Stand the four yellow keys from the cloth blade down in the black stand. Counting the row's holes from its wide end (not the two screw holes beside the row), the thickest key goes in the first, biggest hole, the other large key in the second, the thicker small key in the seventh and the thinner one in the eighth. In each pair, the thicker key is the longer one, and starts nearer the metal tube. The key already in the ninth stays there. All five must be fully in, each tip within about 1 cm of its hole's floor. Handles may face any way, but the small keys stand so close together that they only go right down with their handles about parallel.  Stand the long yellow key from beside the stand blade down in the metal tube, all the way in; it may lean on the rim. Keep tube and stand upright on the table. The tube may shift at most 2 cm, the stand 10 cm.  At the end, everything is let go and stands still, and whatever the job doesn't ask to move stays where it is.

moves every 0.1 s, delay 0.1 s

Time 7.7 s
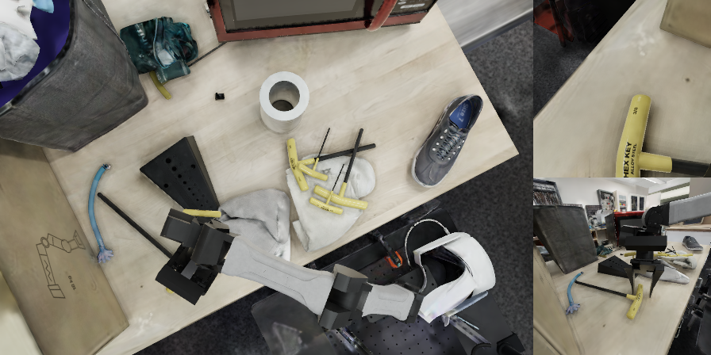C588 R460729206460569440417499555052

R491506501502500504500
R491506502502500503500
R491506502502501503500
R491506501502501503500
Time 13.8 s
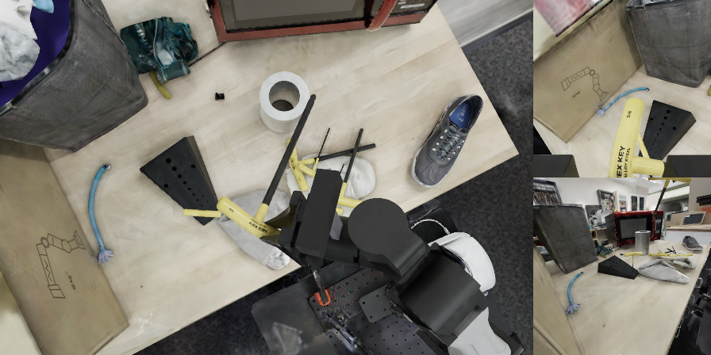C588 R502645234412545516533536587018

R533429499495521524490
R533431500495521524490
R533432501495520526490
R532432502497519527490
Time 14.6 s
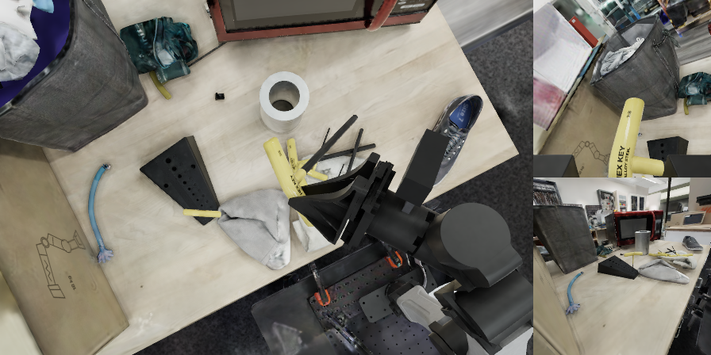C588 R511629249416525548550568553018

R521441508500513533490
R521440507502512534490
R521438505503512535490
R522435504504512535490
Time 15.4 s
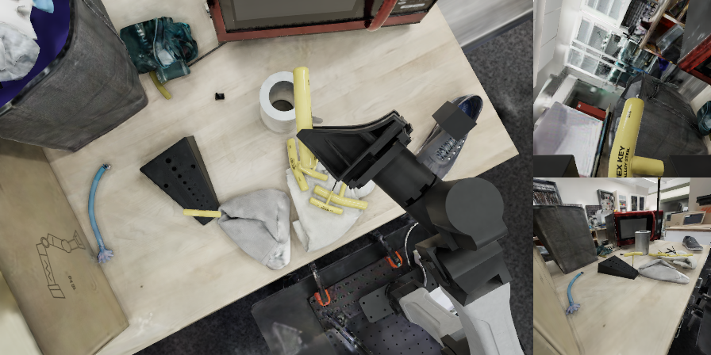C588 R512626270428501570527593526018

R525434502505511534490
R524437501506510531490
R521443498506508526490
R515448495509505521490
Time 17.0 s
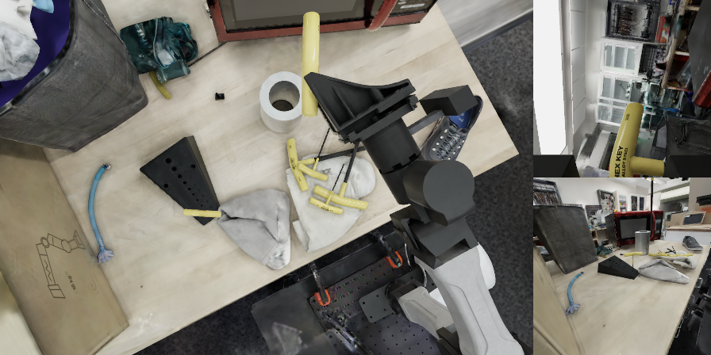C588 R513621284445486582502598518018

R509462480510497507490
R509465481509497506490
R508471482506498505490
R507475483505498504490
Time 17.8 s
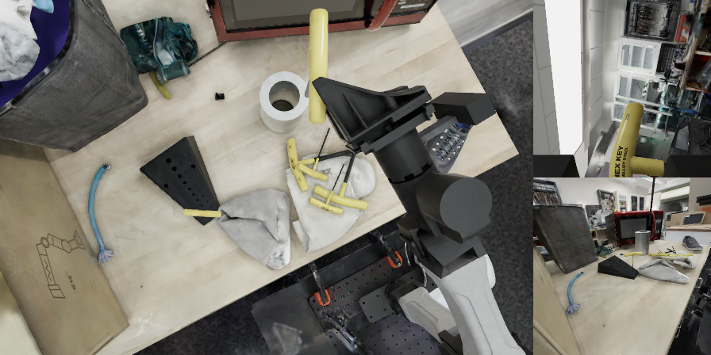C588 R515612280445476580496596526018

R499506503
R497511507498500498490
R497511507497500498490
R496511507497500498490
R497510506498500498490
R497510506498500498490
R490515510498498502490
R483519514498497506490
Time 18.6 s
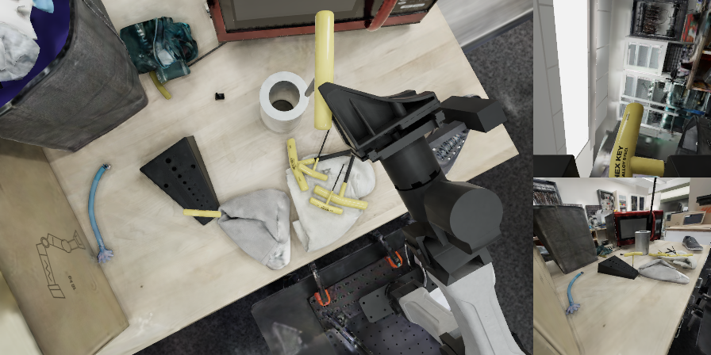C588 R516609278444474579494596528018

R487529515499496508490
R492537514499497508490
R501539509499498508490
R508530501502499508490
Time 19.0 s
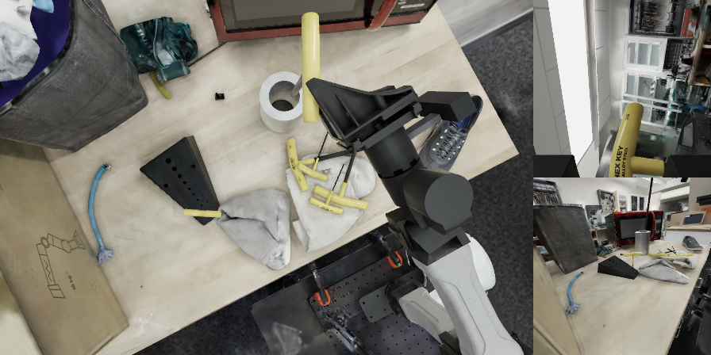C588 R512620282444474579490596524018

R512518495504499509490
R516508492506500508490
R509503495505500505490
R500503500502500501490
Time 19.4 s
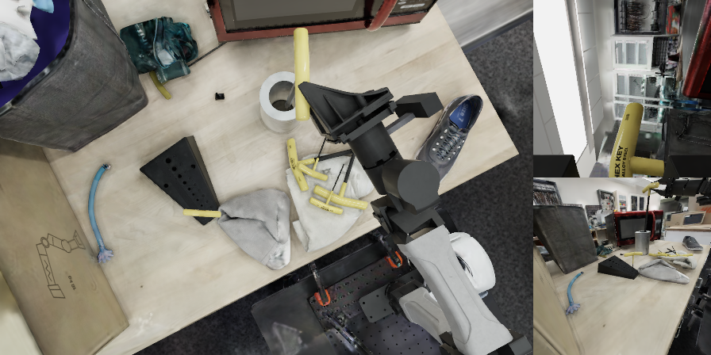C588 R512637286444478580488598518018

R497501501502500500490
R491513508498500496490
R486525516495500493490
R485527518494500492490
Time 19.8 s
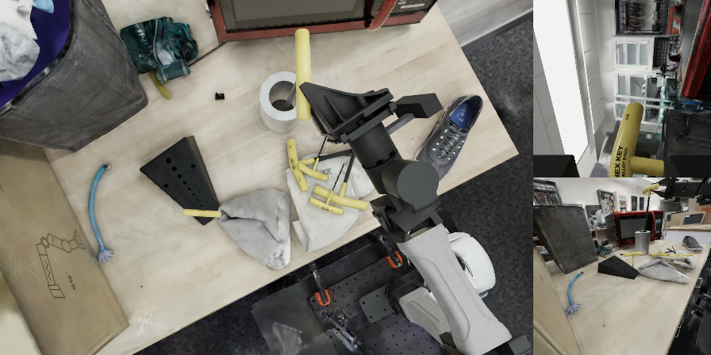C588 R512638286444478580488598518018

R481534520492500490490
R479537520490500489490
R481531516492500490490
R483532516492501490490
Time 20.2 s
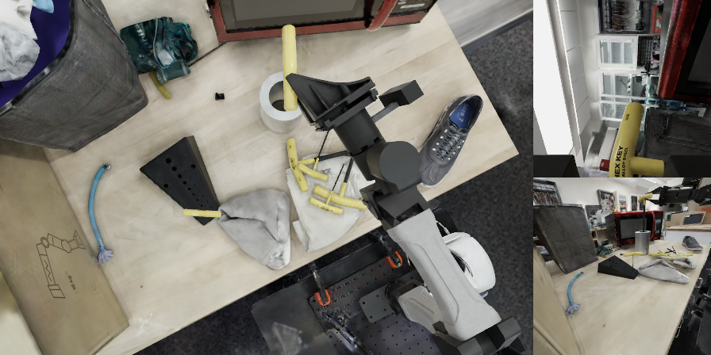C588 R507647293442489580495599510018

R486531514492501490490
R488527512493501491490
R490525511494502491490
R491523509495502492490
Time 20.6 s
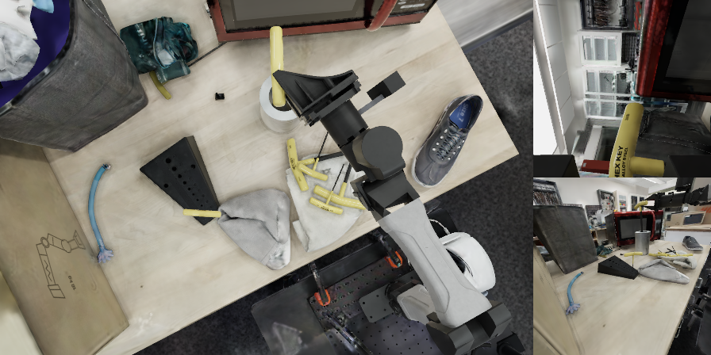C588 R504653295440496580500600504018

R492521509496502492490
R494517508497502494490
R495516508497503494490
R496516507497503494490
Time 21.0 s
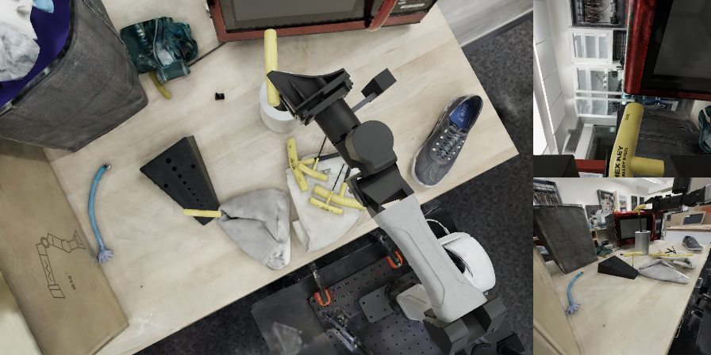C588 R502658296440501580504600502018

R495516507497503494490
R495517508497503494490
R495517509497503494490
R496516508497503494490
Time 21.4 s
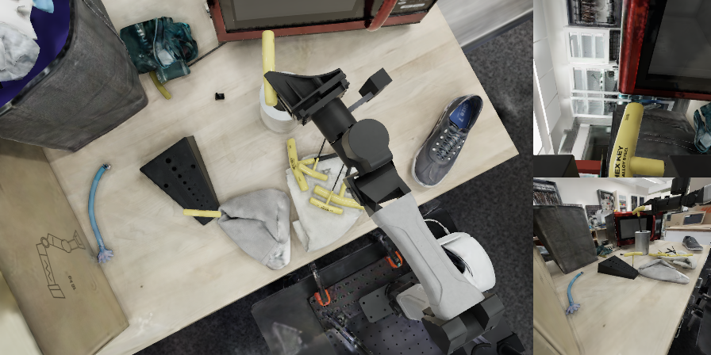C588 R501659296440502580505600501018

R497516507497503495490
R498516506497503495490
R498516507497503495490
R499516507497502495490
R499516507497502495490
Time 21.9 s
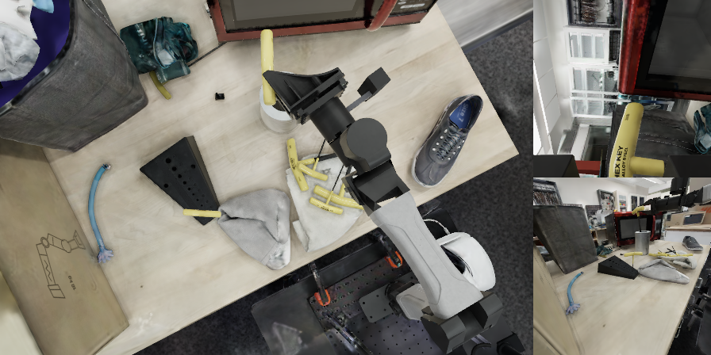C588 R500659297440502580506600501018

R499516506497502495490
R500515505497502496490
R500515504497502496490
R501514504497501496490
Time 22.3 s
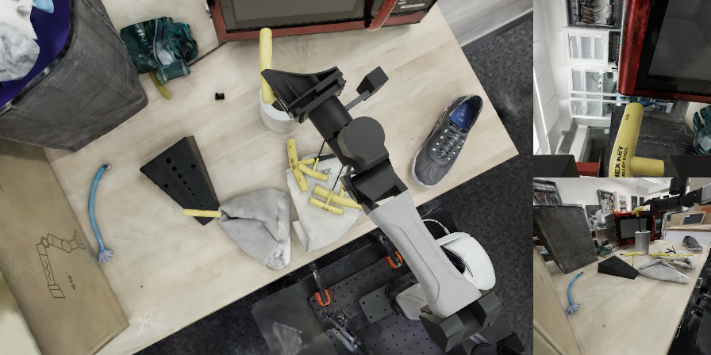C588 R499659297441503581507600501018

R501514503497501496490
R501514503497501497490
R500514502497501497490
R500513502497500497490
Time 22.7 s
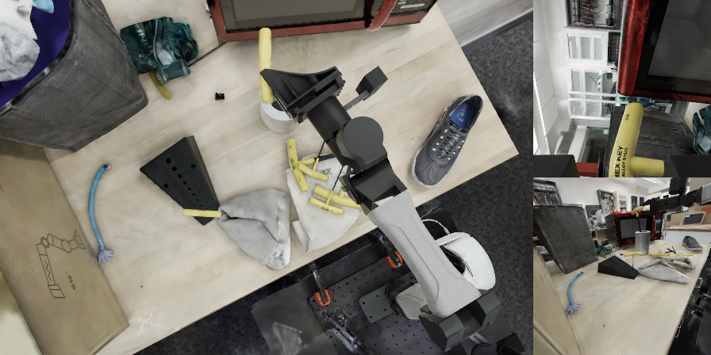C588 R499659297441503581507600501018

R500513501497500497490
R500513501497500497490
R501513502497500497490
R500508500497500497514
R500503499497500497512
R500503499497500497540
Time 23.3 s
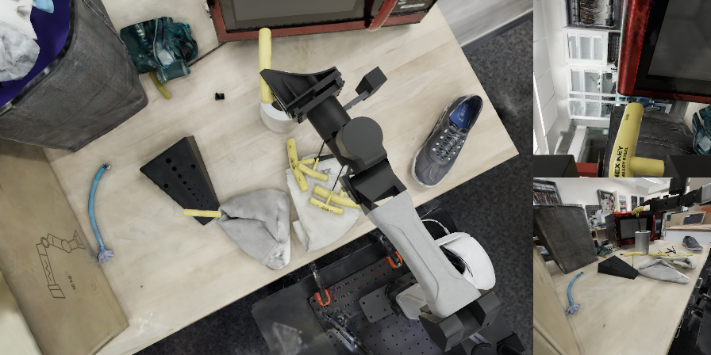C588 R499660297441505581509600501026

R500496498498500501530
R500492497499499503521
R500481496502499506500
R500479495503499506500
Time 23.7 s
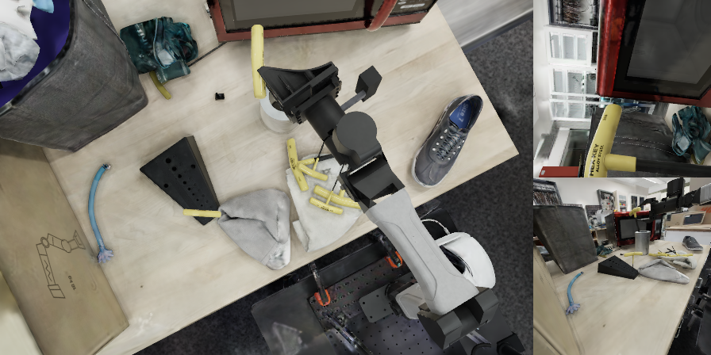C588 R499665298443512581515599496065

R500480495503499506500
R500480495503499506500
R500481495503499506500
R508478486503499506500
R516475476503499505500
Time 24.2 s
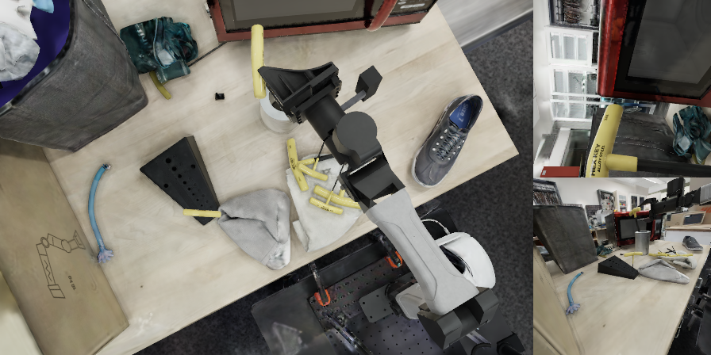C588 R499665298443512581515599496064

R524474465504498503460
R530472458505497501460
R526475465505497501460
R516488470507493494471
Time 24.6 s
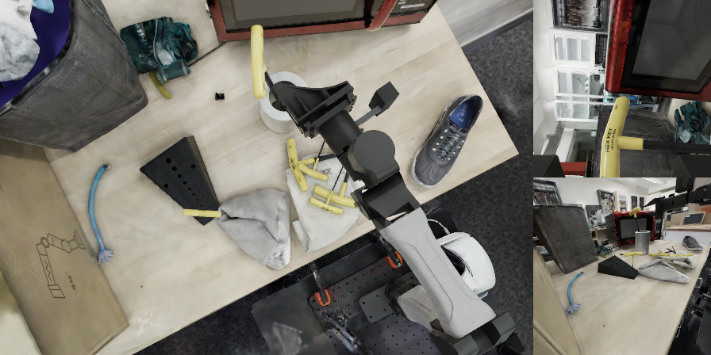C588 R507659289443509582512599498007

R507504475508489487493
R502519476508486480500
R501523475509485477500
R501519473511484476500
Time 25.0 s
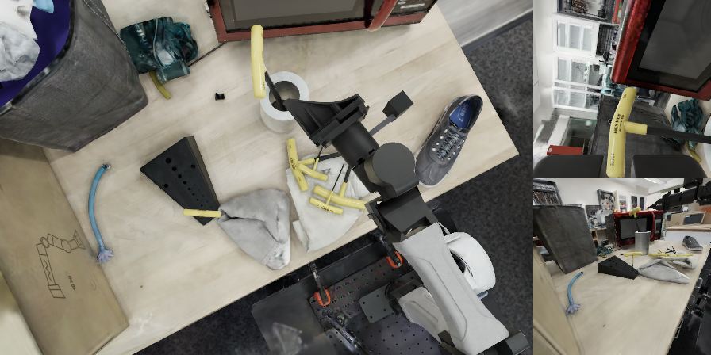C588 R509661285438511578523597504000

R502515471513483476500
R503513471514483476500
R504513471514483476500
R503512472514483476500
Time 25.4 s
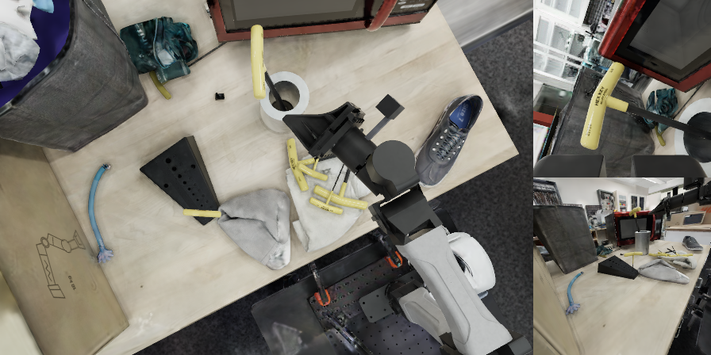C588 R509668279432521570543589516000

R503510472515483477500
R503507473515482477500
R502502473516482478500
R502499473517482479500
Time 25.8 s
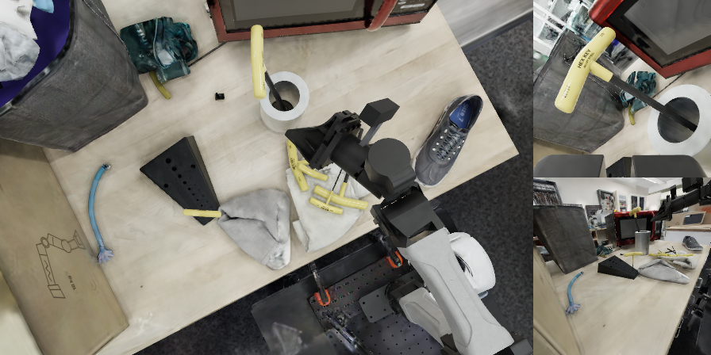C588 R511677274429534562561573530000

R500500472517481479500
R500502471516481479500
R500502472516481479500
R494507470515482481500
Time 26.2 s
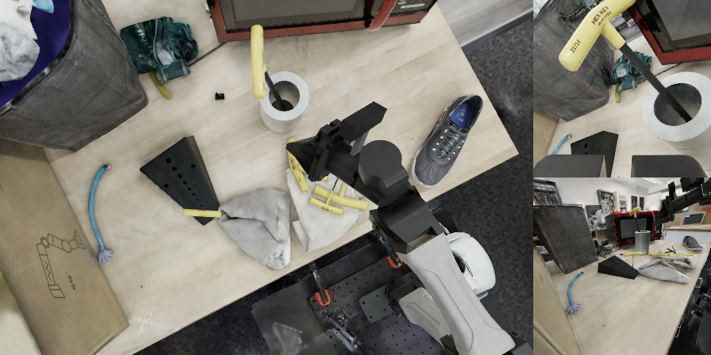C588 R511682269428543555569557545000

R488513468515483483500
R487512472513486486500
R485517476512489489500
R485523481510492490500
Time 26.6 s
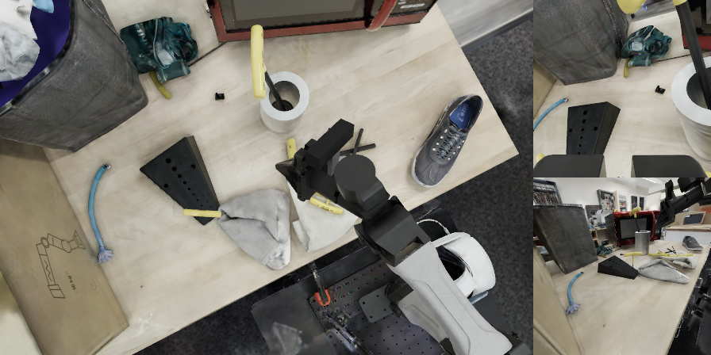C588 R506687260427550546567541562000

R480527482510493492500
R484515490509495495500
R478511503511494497500
R472512515512493497500
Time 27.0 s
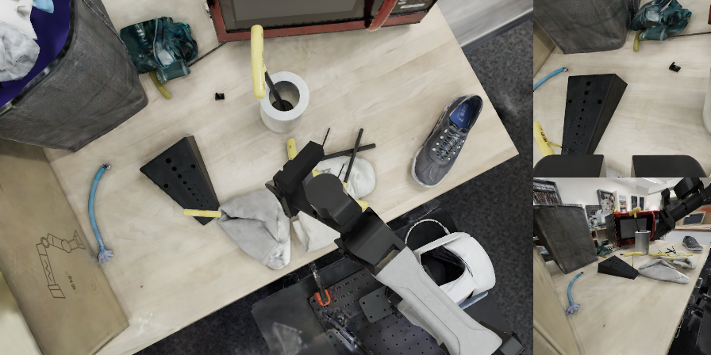C588 R502696251428557541565532569000

R464520520512491496500
R469513516511492497500
R468503521513491499500
R466494528515490501500
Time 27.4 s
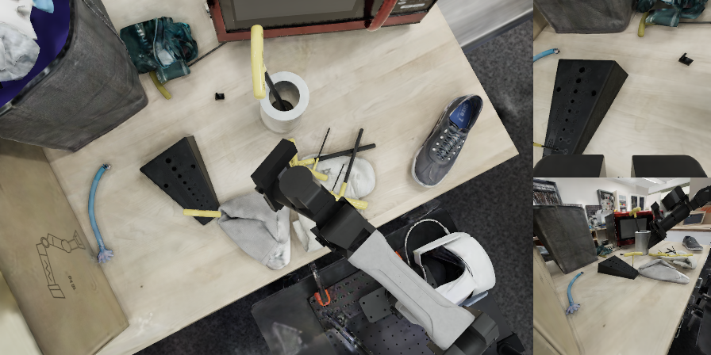C588 R495708254431563537562524574000

R459496535515488500500
R467498527512490500500
R468503524511489499500
R466505522511488498500
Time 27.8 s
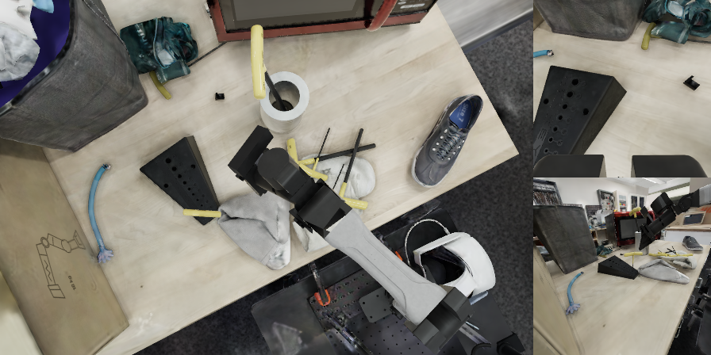C588 R488711263431562537558517580000

R462507524511486498500
R468508517508487498500
R474510511506488497500
R478508508505489497500
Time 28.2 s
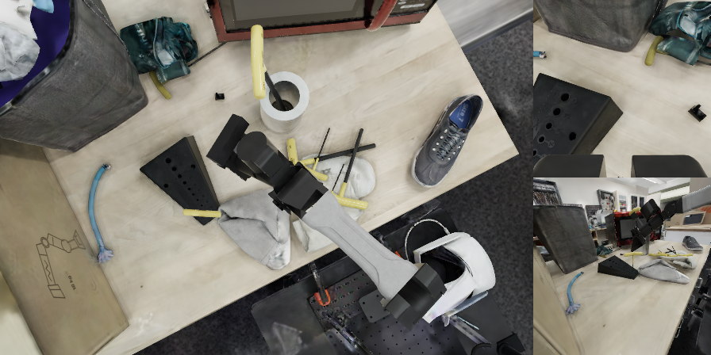C588 R479714271430562536552509585000

R478506508505490498500
R480506505504490498500
R483507503503491498500
R485507501503492498500
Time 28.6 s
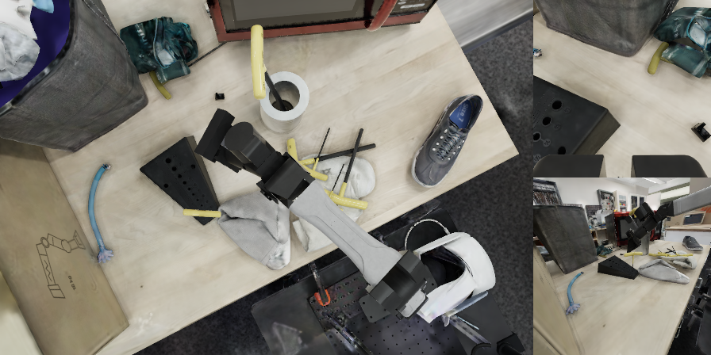C588 R474717275430563535547503588000

R487506500502492498500
R487506500502492499500
R486505501502493499500
R486505501502493499500
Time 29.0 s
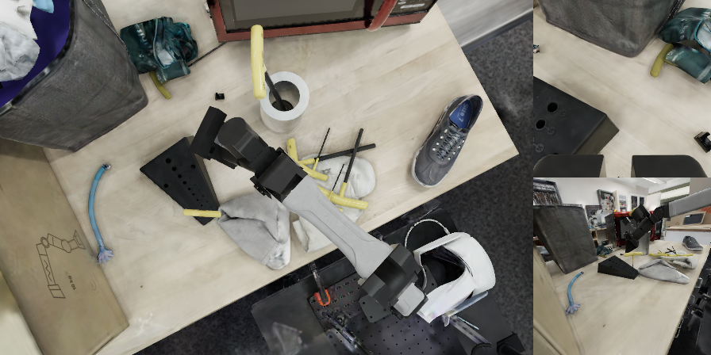C588 R472718277431564534545501590000

R488504499501494499500
R490503497501494500500
R492502495501495500500
R492502496501495501500
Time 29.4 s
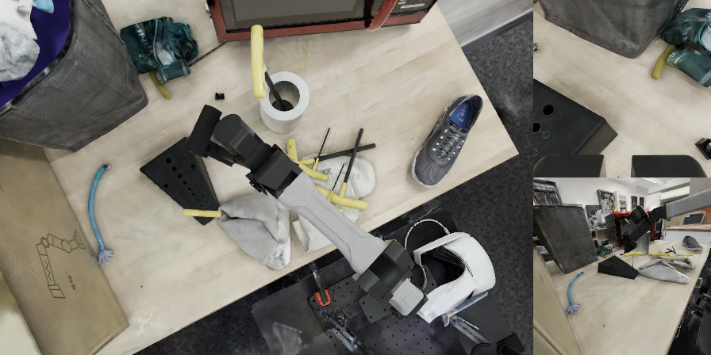C588 R471719278431565533543500590000

R492501496501495501500
R492502496501495501500
R493501497501496501500
R494501498500497501500
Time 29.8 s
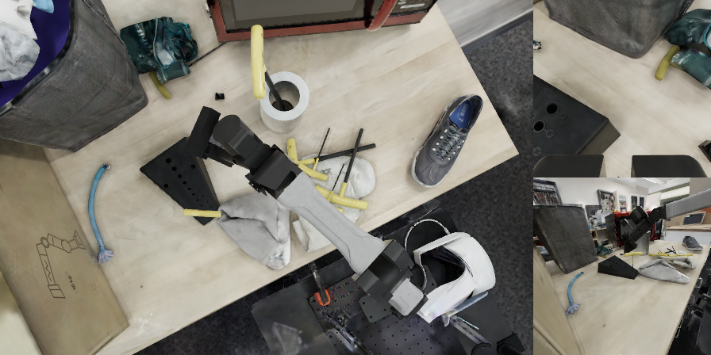C588 R470719277431565531541500591000

R496499500
R498497502
R500497502
R500498502
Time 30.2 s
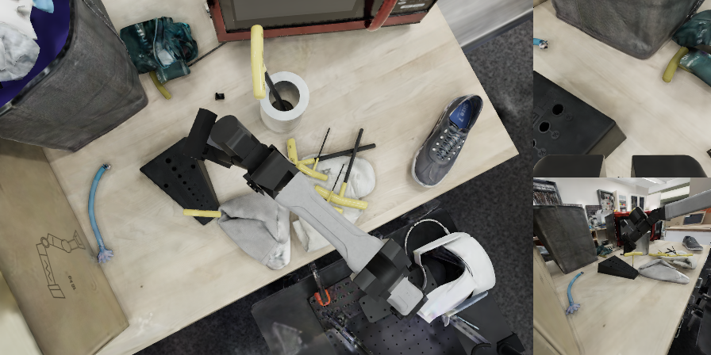C588 R469720276429564529539500592000

R501498502
R501499502
R501499502
R498510501
R495521500501501501500
R487525496
R480529492
R476521490
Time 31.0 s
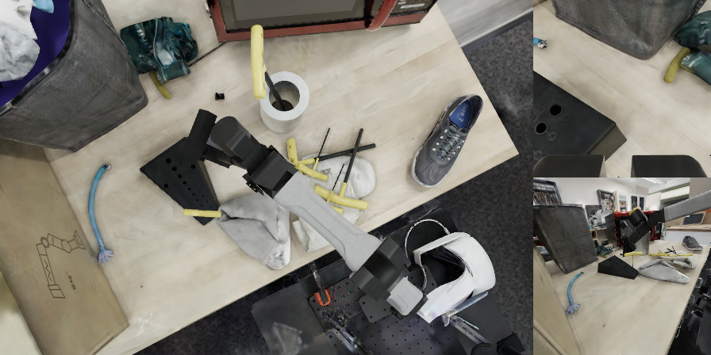C588 R467724276428564529537500593000

R476513490
R479503494501504501500
R480495498502505502500
R481495496501505502500
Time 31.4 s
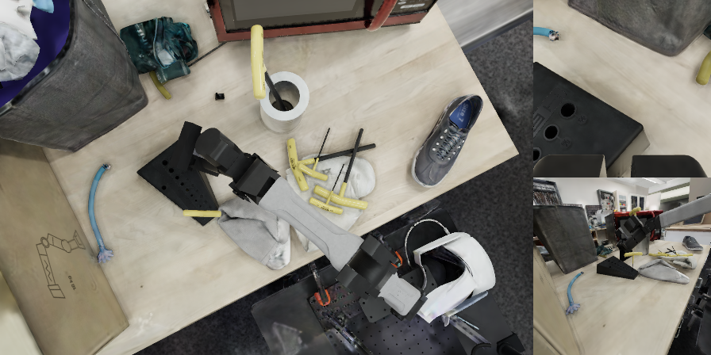C588 R461728272429565527535500594000

R483499494500504501500
R487502493499504500500
R493505495499504499500
R495506496498504499500
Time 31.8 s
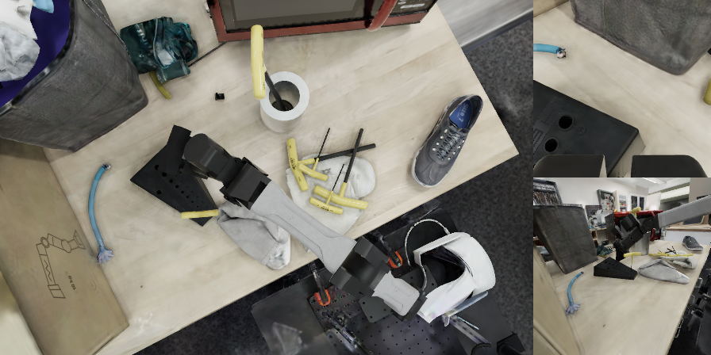C588 R455726271427562529536498593000

R495507495498504498500
R493507494498504499500
R492507492498503498500
R494508491497503498500
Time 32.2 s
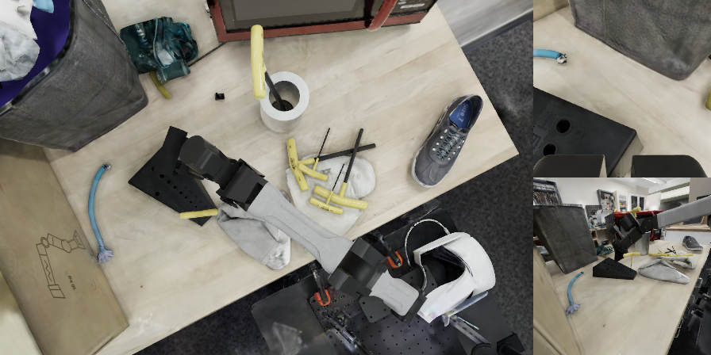C588 R453725270427561531537497593000

R496509493497503498500
R500509494497503497500
R502510495497503497500
R502510495497503497500
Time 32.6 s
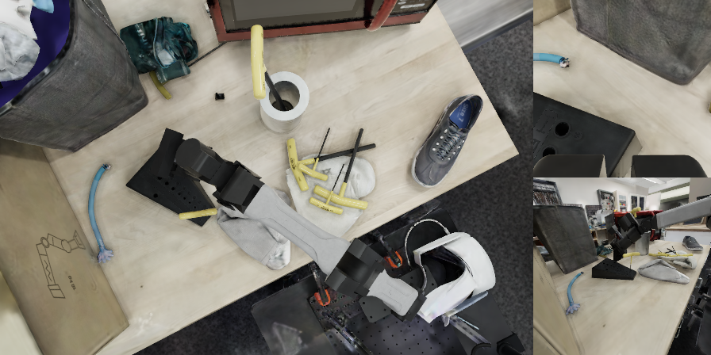C588 R451725270427561531537497593000

R502510494497503497500
R502510494497502497500
R502509495497501498500
R502508496497501498500
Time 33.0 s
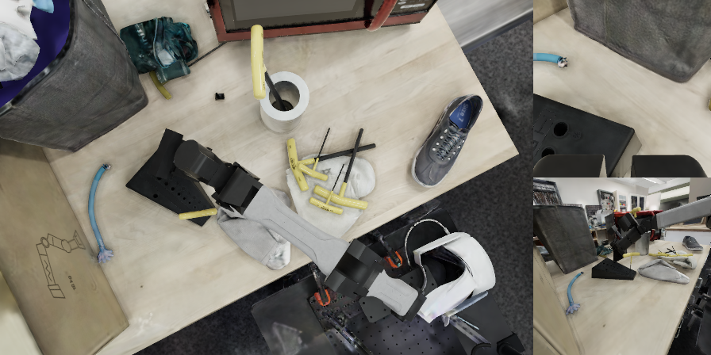C588 R451726269428562532539497592000

R501507497
R501505498
hold
R500497501
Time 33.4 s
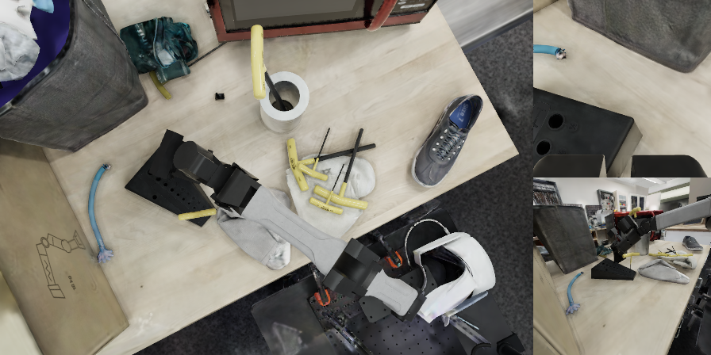C588 R452728268430564531540499592000

R499496501
R499496501
R499496501
R499496501
R499496501
R499496501
R499496501
R499496501
R499496501
R499496501
R499496501
R499496501
R499497501
R507489506
R514482512
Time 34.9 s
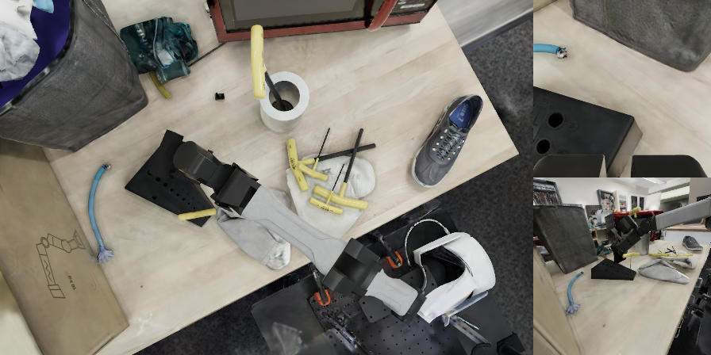C588 R452728268430564531540499592000

R524467511
R534452512
R545438508504498498529
R551424502507496498529
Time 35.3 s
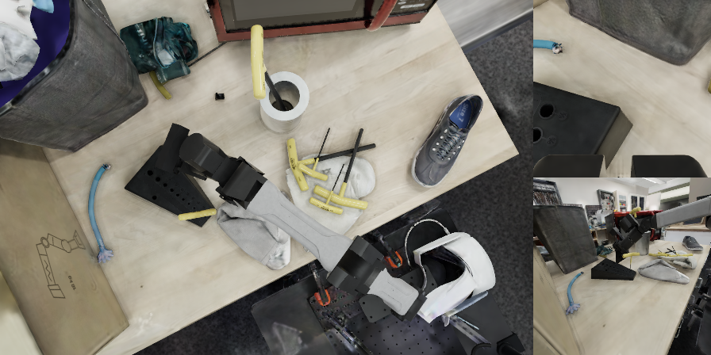C588 R459724271431567528539502592005

R538435498507496499523
R537453493508491494500
R538475489509487488500
R545491487509484482500
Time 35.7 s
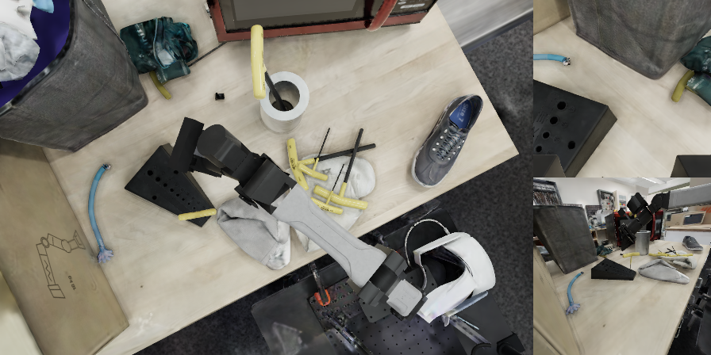C588 R466708271429565528534496594028

R550493488511483480500
R552488488512483480500
R553486488513482481500
R553489487513482480500
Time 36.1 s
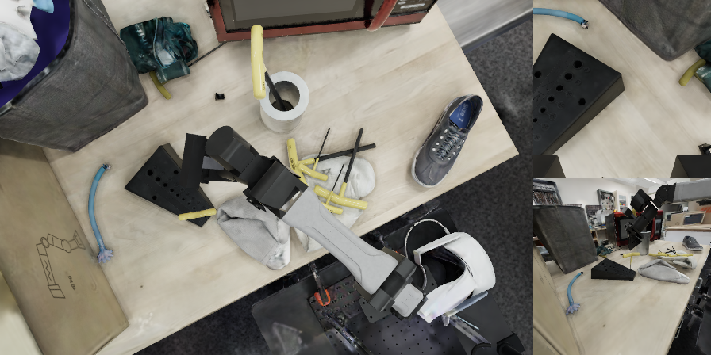C588 R476707268436574523516484597028

R554493488513482479500
R555495489513482478500
R556496491513483478500
R557494492514483477500
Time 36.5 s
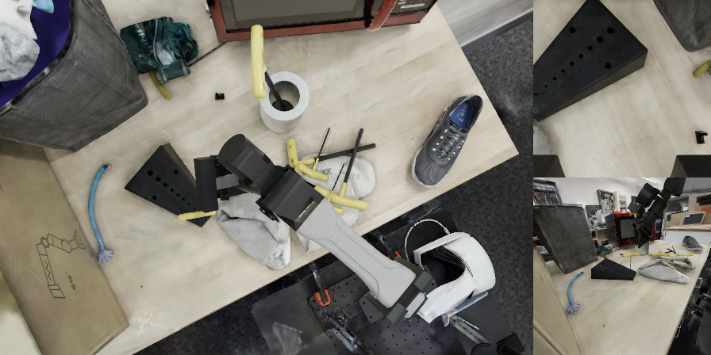C588 R487705263444581518493474596028

R557493493515483478500
R557492493515483478500
R557492493515483478500
R556491494515483478500
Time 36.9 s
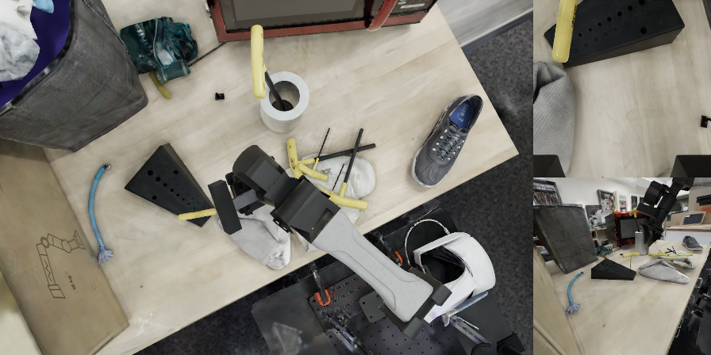C588 R500703260456588518468466588028

R555492494515482477500
R555492494515482477500
R555492494515482477500
R555492493515482477500
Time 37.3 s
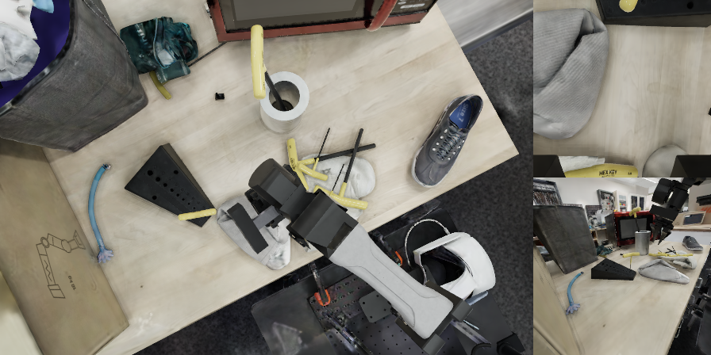C588 R511702258467592520449465578028

R554491493515482478500
R553491493515481478500
R552491493515481478500
R548491494515482478500
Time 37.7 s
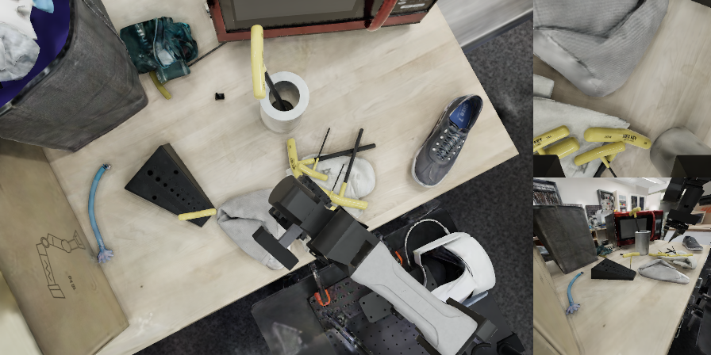C588 R523700255478594525430467564028

R544492495514484480500
R539493497512486482500
R530495499509491486500
R526495499508492488500
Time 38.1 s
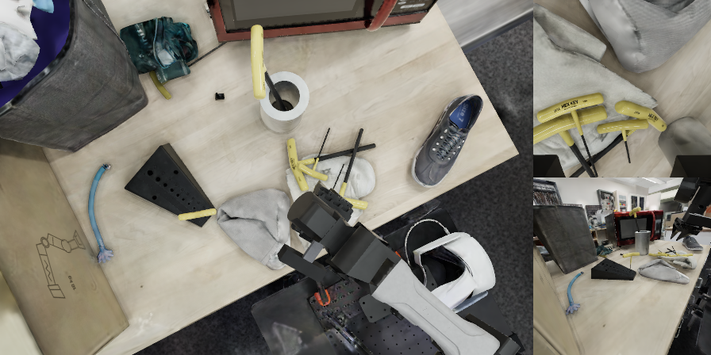C588 R532698253487594532417472549028

R524496499507493489500
R525497498507494489500
R524496498507495490500
R524496497507495490500
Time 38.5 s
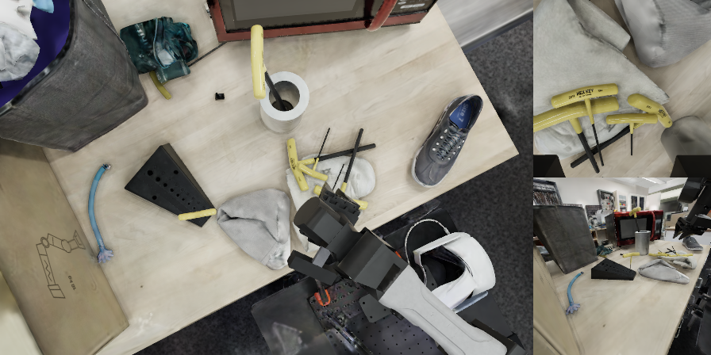C588 R535697252490593535413475542028

R523497497506495490500
R523496497506495491500
R520497498505497492500
R518498499505498493500
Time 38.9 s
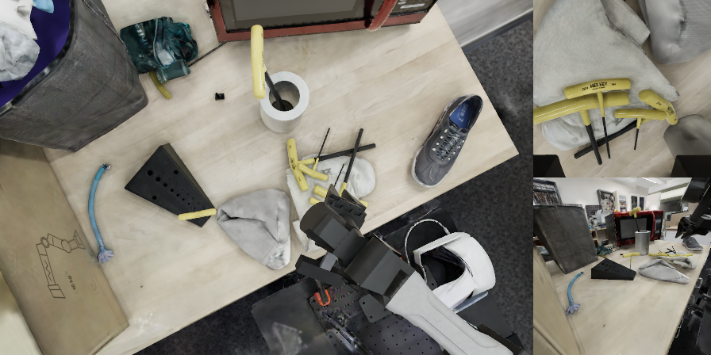C588 R538697252493593537410478537028

R515499499504499494500
R515499499504499494500
R514498499504500495500
R514498499504500495500
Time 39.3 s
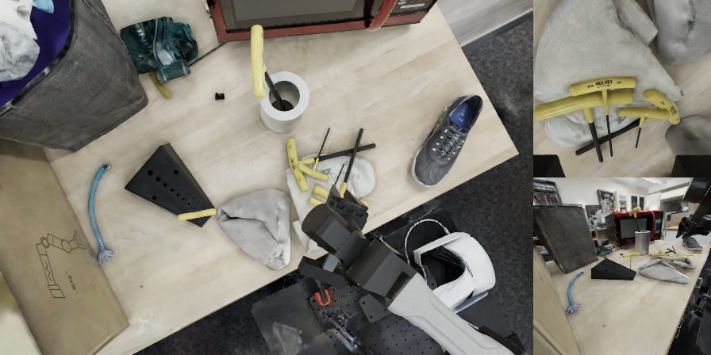C588 R539697251494592538409479535028

R511498500503500496500
R507499501502500497500
R504500500
R502501499
